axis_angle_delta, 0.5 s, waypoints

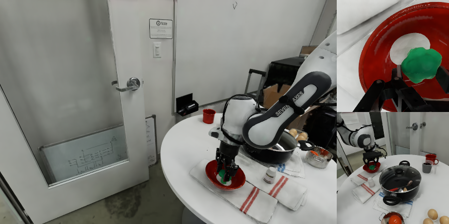R 606 232 46, -7 16 -99, -90 42 13, 51. Camera 345 714 602, 71 -53 -46, -59 -81 1

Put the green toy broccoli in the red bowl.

position: -0.1 -0.2 -0.2; rotation: 0.61 0.79 0.02 0.5; gripper: 7.8
